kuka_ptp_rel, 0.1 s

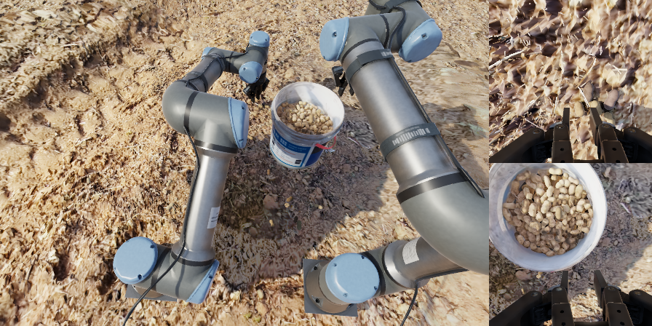R joints -74 -89 -86 -94 90 5, 504 -272 411, 1 0 -100, 18 -98 0, 30. L joints -101 -145 -56 -70 90 -53, 776 1 66, 0 0 -100, 67 -74 0, 24. Camera -125 2 1017, 50 2 -86, 7 -100 2

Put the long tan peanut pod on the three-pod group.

R: GRIP(29.7)
L: PTP_REL {A1 -0.23, A2 2.82, A3 -5.22, A4 2.22, A5 -0.04, A6 -2.49}
L: GRIP(23.8)
